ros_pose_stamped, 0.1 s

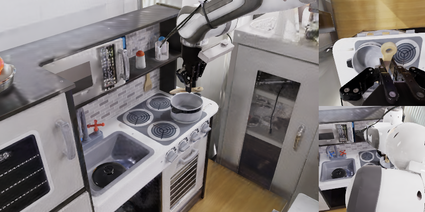R 605 -226 221, 3 -2 -100, 7 100 -1, 18. Camera 82 531 737, 56 -63 -54, -75 -66 -1
pose: {position: {x: 0.6050, y: -0.2260, z: 0.2209}, orientation: {x: 0.035, y: 0.999, z: -0.007, w: 0.013}}
gripper: {position: 0.0178}

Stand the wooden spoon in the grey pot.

pose: {position: {x: 0.6133, y: -0.2379, z: 0.2107}, orientation: {x: 0.081, y: 0.996, z: 0.003, w: -0.022}}
gripper: {position: 0.0000}
